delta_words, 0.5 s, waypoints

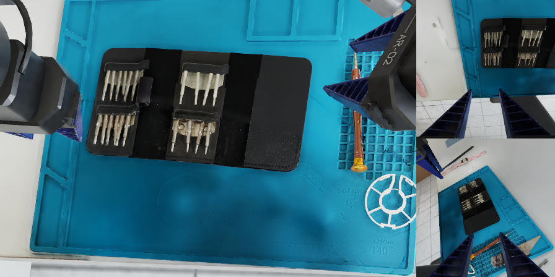R -135 783 269, -80 57 21, 43 29 85, 45. L -387 773 235, 0 100 0, 99 0 -14, 45. Camera 869, -29 92 26, 95 30 0

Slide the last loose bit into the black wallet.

done
